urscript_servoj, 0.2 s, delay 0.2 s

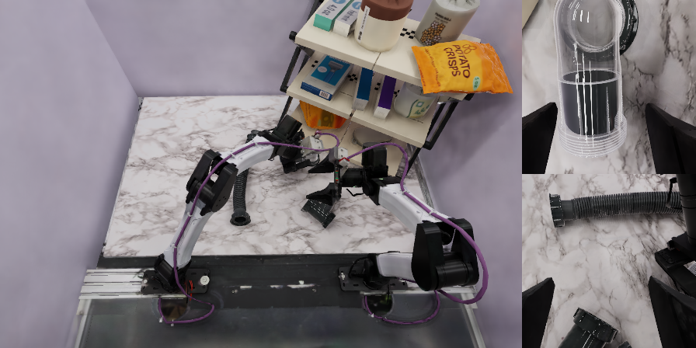R joints 5 74 36 -1 -71 -37, 259 -120 157, 15 97 -20, 99 -15 -1, 86. L joints -41 136 109 -26 15 39, 426 -90 34, 27 -57 -78, -96 -15 -22, 75. Camera -156 39 940, 50 0 -87, -1 -100 0
servoj([0.0957, 1.2879, 0.6328, -0.0167, -1.2455, -0.6504]) # right
rq_move(0) # right
servoj([-0.7098, 2.3662, 1.8978, -0.4485, 0.2624, 0.6792]) # left
rq_move(31) # left

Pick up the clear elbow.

servoj([-0.6994, 2.3750, 1.8652, -0.3744, 0.2811, 0.6890]) # left
rq_move(33) # left
